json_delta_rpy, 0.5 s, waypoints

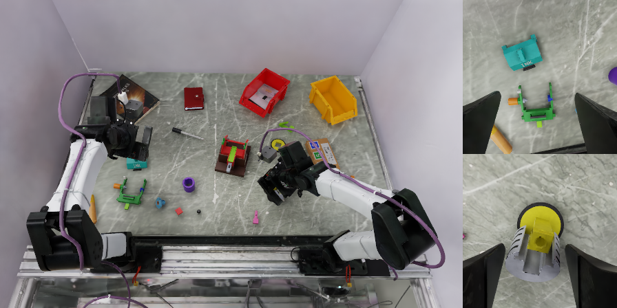R 224 -151 34, 33 38 -86, 75 -66 0, 74. L 295 303 150, 55 -14 -83, -25 -97 0, 90. Camera -200 28 953, 52 -3 -85, 0 -100 3

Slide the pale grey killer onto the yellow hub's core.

{"right": {"position": {"x": -6.5, "y": -5.2, "z": 5.2}, "rotation": {"roll": 5.9, "pitch": -4.0, "yaw": -15.3}}, "left": {"position": {"x": 0.0, "y": 0.0, "z": 0.1}, "grip": 0.99}}
